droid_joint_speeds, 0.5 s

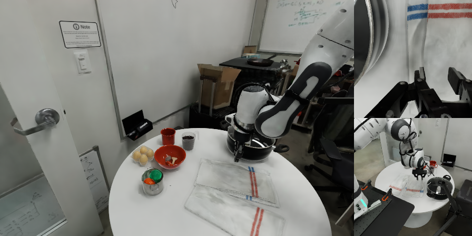R joints -24 61 8 -99 -30 161 -13, 605 -151 92, 4 -5 -100, -35 93 -6, 39. Camera 449 517 624, 53 -71 -46, -80 -60 0

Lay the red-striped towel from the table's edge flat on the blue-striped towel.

[-0.20, -0.35, 0.24, -0.31, 0.05, -0.15, -0.04, 0.55]
